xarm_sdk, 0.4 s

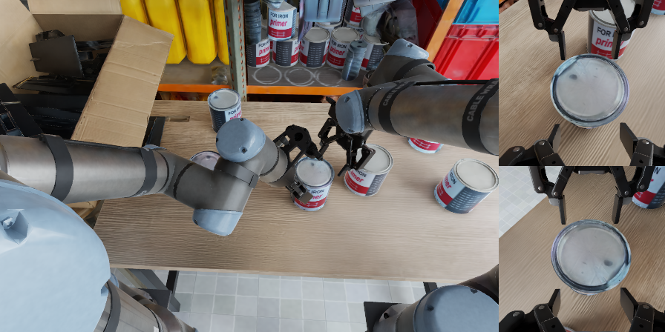R 389 -155 102, -30 40 -87, 79 61 0, 76. L 324 -66 103, 30 -39 -87, -79 -61 0, 75. Camera -109 4 754, 60 6 -80, 6 -100 -3
right.set_servo_cartesian([388.8, -155.1, 102.2, 179.9, -29.9, 127.6])
right.set_gripper_position(735)
left.set_servo_cartesian([323.7, -66.5, 103.4, 179.9, -29.8, -52.4])
left.set_gripper_position(730)

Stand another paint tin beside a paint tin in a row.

right.set_servo_cartesian([395.3, -163.7, 133.4, 179.8, -29.9, 127.7])
right.set_gripper_position(734)
left.set_servo_cartesian([317.4, -57.8, 133.9, 179.8, -29.8, -52.3])
left.set_gripper_position(734)
